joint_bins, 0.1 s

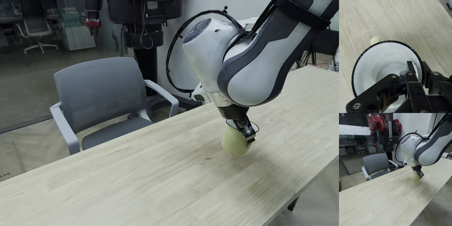R joints 9 38 -9 -113 -33 133 -29, 542 -83 109, -19 -49 -85, -85 51 -10, 12. Camera 287 392 473, 69 -52 -50, -61 -79 -1

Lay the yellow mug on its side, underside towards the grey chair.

121 127 133 132 141 124 122 0
